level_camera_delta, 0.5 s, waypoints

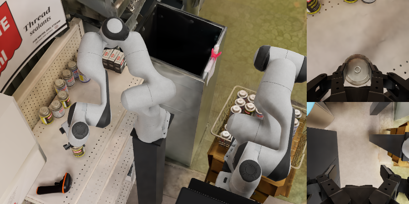R 306 1452 503, 0 100 2, 39 -1 92, 85. L -379 1654 877, -25 92 31, 77 -1 64, 40. Camera 1762, 0 83 56, 100 0 0

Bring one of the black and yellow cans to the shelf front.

L501506499500500501485
